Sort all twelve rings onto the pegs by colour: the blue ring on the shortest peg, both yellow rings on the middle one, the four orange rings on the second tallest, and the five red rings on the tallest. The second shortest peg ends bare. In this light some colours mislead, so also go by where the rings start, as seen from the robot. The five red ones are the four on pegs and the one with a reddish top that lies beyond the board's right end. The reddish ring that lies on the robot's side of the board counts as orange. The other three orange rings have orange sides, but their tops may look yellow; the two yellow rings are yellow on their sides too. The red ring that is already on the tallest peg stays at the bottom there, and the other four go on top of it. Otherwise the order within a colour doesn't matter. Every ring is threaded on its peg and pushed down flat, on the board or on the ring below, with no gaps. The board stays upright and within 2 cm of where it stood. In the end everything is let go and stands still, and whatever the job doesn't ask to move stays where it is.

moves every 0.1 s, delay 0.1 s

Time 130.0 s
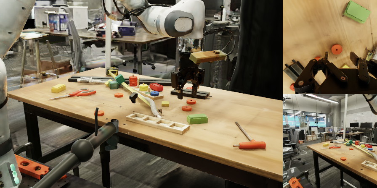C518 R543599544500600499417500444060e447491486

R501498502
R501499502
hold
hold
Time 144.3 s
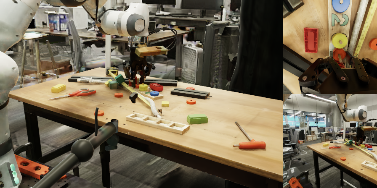C518 R496606605500600500417500444036e437500508

R501502500
R501502500
R501502500
R501502500
R501502500
R501502500
R501502500
R501502500
R500502500
R500502500
R500502500500500500514
R500502500500500500510
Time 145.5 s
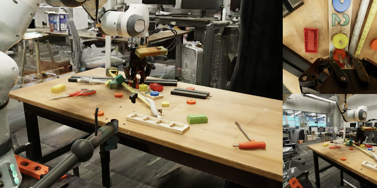C518 R497606605500600500417500444036e437500508

R500502500500500500510
hold
hold
hold
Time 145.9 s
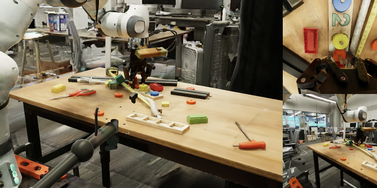C518 R497607605500600500417500444046e437500508

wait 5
R499490498
R498481497
R498463497500501500500
R498447496499502501500
R491443483499506501510
R485447471499509501510
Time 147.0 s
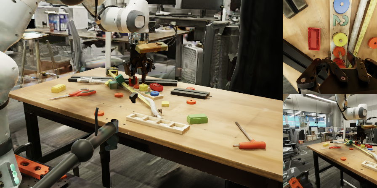C518 R497600605501600501417502445047e436498507

R477463459499511502507
R471479449499512503500
R468489444499513503500
R473494455500510503500
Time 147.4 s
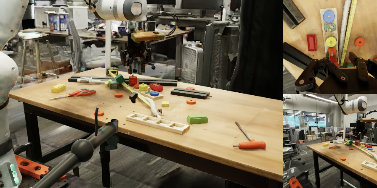C518 R494590597502600500412502452055e431490500

R473495456501510502500
R472494455501511502500
R471494451502513501500
R475493459502511501500
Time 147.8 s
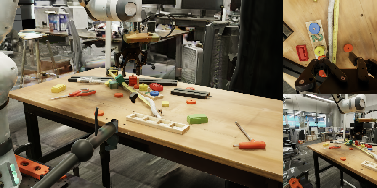C518 R489590586501600498408500460055e426482493

R475493457502511501500
R474493455502511501500
R472494452502512501500
R476494460502510501500
